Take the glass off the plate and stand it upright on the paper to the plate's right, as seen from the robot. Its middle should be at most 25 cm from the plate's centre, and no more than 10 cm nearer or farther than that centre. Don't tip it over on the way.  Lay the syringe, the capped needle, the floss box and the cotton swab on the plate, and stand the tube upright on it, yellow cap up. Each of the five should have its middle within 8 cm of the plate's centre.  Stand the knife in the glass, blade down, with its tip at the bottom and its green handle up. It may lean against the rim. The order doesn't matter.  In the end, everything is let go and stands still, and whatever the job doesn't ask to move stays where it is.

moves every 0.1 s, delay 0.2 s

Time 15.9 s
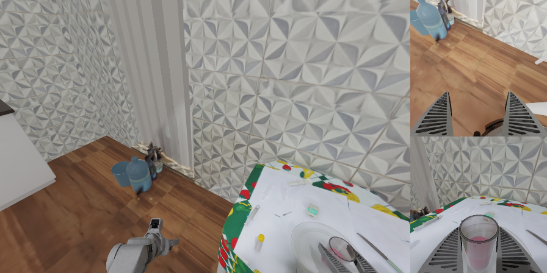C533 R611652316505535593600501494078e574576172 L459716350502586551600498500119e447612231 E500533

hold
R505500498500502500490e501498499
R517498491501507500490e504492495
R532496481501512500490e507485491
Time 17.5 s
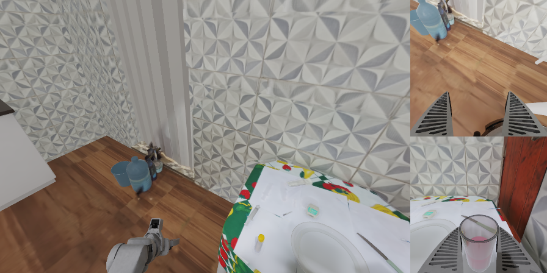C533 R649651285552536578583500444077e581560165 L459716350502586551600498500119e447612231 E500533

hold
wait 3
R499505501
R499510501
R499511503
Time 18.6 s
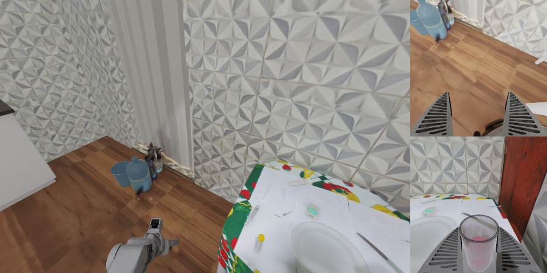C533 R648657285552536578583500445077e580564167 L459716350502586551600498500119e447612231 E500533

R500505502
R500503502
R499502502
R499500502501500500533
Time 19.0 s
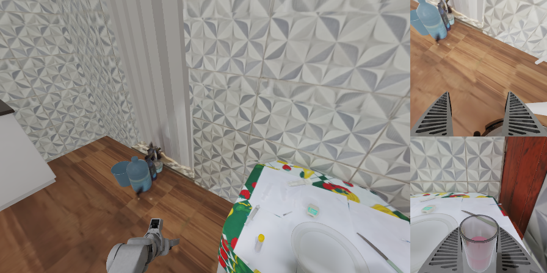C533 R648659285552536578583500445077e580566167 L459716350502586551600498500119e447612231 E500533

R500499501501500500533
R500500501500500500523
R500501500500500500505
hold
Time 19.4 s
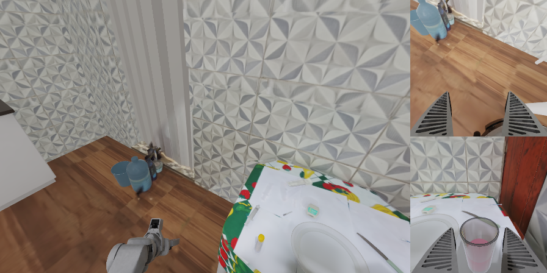C533 R648659286552535578583501445108e580567168 L459716350502586551600498500119e447612231 E500533

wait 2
R500494500
R500488500
R501486499
R501487497
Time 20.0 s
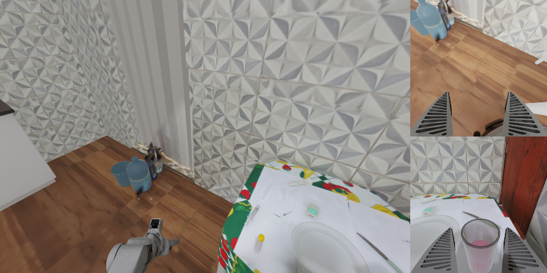C533 R648656286551535578583501445109e580565167 L459716350502586551600498500119e447612231 E500533

R501487497
R502487497
R502487497
R501487497
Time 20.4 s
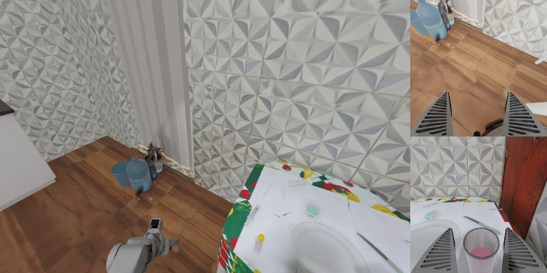C533 R648650286551535579584501445109e581560165 L459716350502586551600498500119e447612231 E500533

R501487497499500500460
R502487497499500500460
R502493497499501501477
R501499497
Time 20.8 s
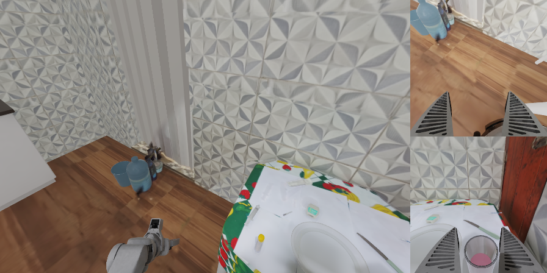C533 R648645286551535579584500445065e581556164 L459716350502586551600498500119e447612231 E500533

R501501498
R502501498
R502502498
R501501498
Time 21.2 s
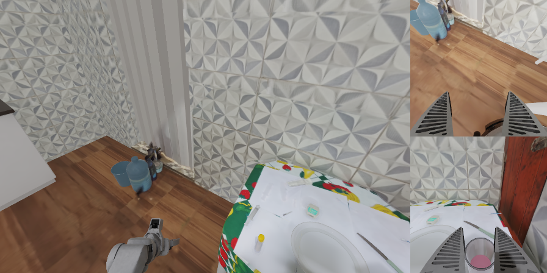C533 R648644286551535578583501445066e581555163 L459716350502586551600498500119e447612231 E500533

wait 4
R497501504501499500500e501503501
R490503515503496501500e503510503
R478503532506492502500e505520507
R466502548510488502500e508529512
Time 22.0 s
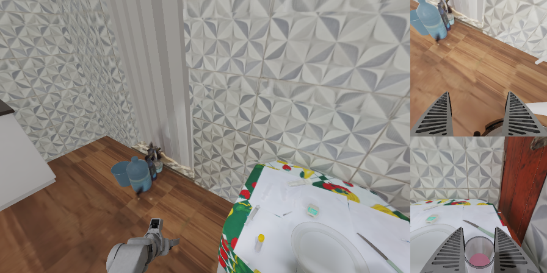C533 R647646287550536579584502446066e582557164 L459716350502586551600498500119e447612231 E500533

R455499561512484502500e512538518
R446494572514480502500e514544524
R436488579516476501500e516549531
R428482582518474500500e518552539
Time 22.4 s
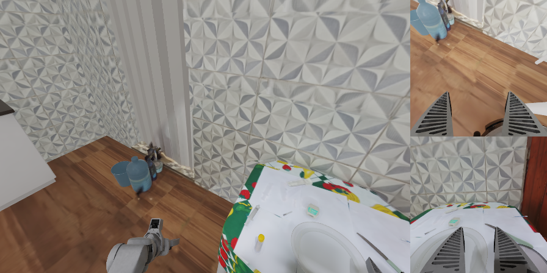C533 R626647312526524594595513470066e587572173 L459716350502586551600498500119e447612231 E500533

R422474581519472498500e520553547
R418466577520470495500e521551555
R417462569521468492500e522547562
R419461560520467489500e523541568
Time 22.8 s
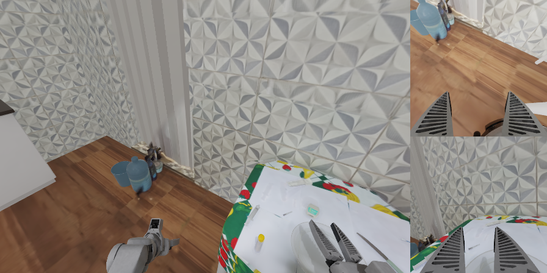C533 R594640341486500599598513514066e594590191 L459716350502586551600498500119e447612231 E500533

R425462550520468486500e524533572
R434465539519469484500e524525575
R446471531518471481500e523516575
R459477525517473478500e522508574
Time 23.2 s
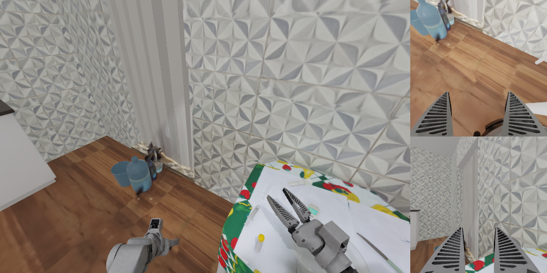C533 R567630356448485584585492552066e601601213 L459716350502586551600498500119e447612231 E500533

R473484521515475477500e521500572
R488489518514478477500e520493567
R501493516512482477500e519488561
R511494516511485477500e517484553
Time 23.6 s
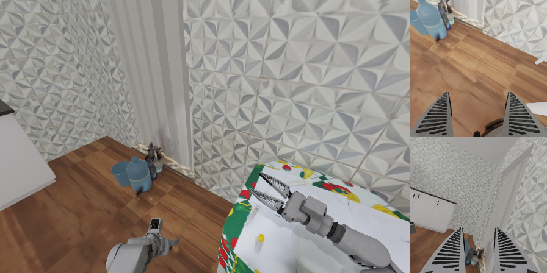C533 R554626364416494554551456574066e610602242 L459716350502586551600498500119e447612231 E500533

R517497514509488479500e515483545
R521497513507491482500e512483537
R521497510505493485500e510484529
R516498507504495488500e507488521
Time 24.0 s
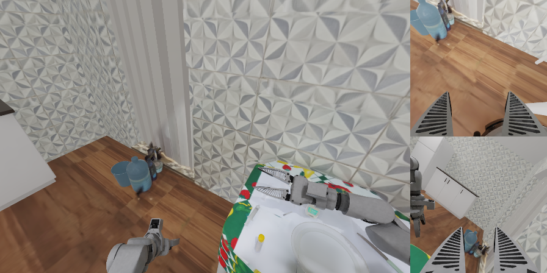C533 R561625368410513541525438575066e615597258 L459716350502586551600498500119e447612231 E500533

R510498504503497493500e504492513
R504498501502498497500e502496506
hold
hold
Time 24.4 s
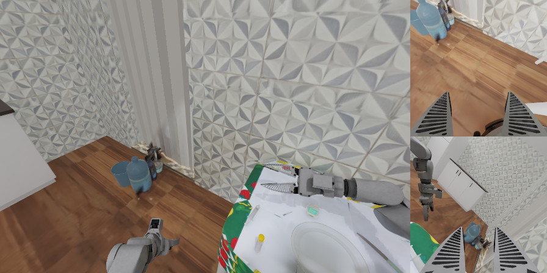C533 R564625370410519538518435574066e617594264 L459716350502586551600498500119e447612231 E500533

hold
R499500498
hold
hold
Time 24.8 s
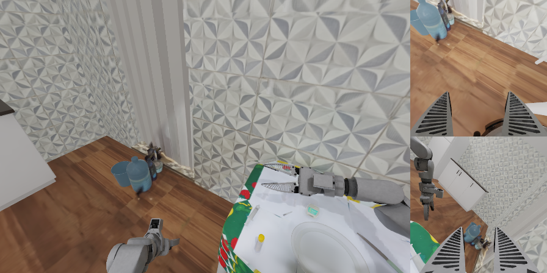C533 R564625370410519538517434573066e617593264 L459716350502586551600498500119e447612231 E500533

R497502500500499499500e501499501
R492507499499497496500e502497505
R486513500500494491500e503493511
R482522499499491487500e503490517
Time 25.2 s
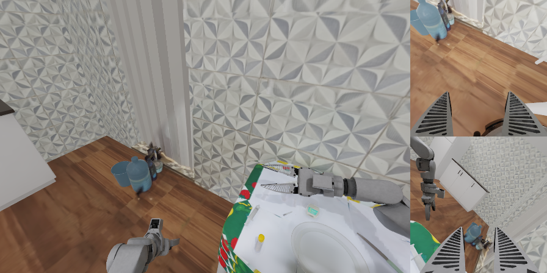C533 R562627369409523535511434574066e617592267 L459716350502586551600498500119e447612231 E500533

R485527500500489483500e504486522
R492531500500488479500e506481525
R503533501501488476500e508477526
R517535502502488474500e509474525
